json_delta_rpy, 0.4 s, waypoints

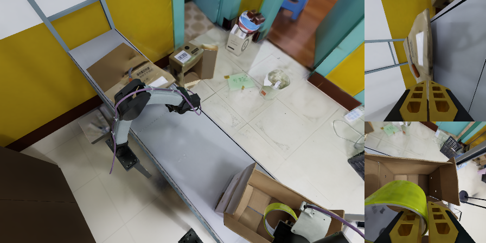R 254 -349 366, 57 -11 -81, 23 -93 29, 7. L 351 365 107, 9 86 -51, -7 -50 -86, 0. Camera 63 -106 914, 29 33 -90, 75 -66 0

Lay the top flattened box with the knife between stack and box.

{"right": {"position": {"x": 17.4, "y": 1.0, "z": -139.8}, "rotation": {"roll": 11.2, "pitch": 22.5, "yaw": 4.1}, "grip": 0.00}, "left": {"position": {"x": 22.1, "y": 62.5, "z": -59.6}, "rotation": {"roll": 0.1, "pitch": 0.0, "yaw": 3.2}, "grip": 0.64}}
